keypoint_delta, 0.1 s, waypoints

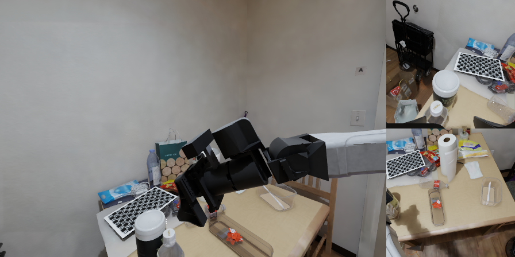R -17 235 336, -78 44 44, 43 -13 89, 74. Camera 525, -1 14 99, 100 4 0

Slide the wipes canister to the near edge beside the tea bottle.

R487507489504503500497503493
